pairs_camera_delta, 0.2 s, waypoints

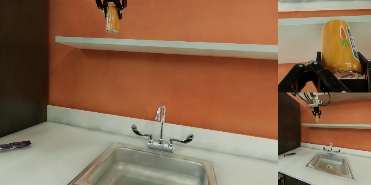R -112 -333 813, 8 79 60, -95 -13 29, 58. Camera 402, 7 -99 -15

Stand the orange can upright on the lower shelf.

position x=+18 y=-2 z=+34 rotation rx=-0.5 ry=+0.8 rz=-1.1 grip=-41
